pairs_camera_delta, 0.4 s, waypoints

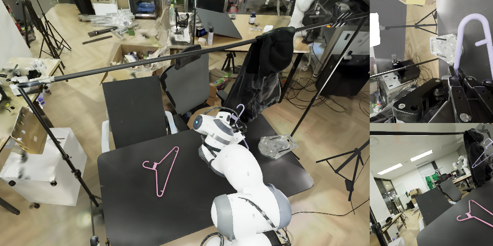R 306 74 1235, 73 23 65, -62 61 49, 7. Camera 1380, 1 -65 -76

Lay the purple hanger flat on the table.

position x=+78 y=+90 z=+97 rotation rx=-14.0 ry=-23.2 rz=+5.8 grip=-6
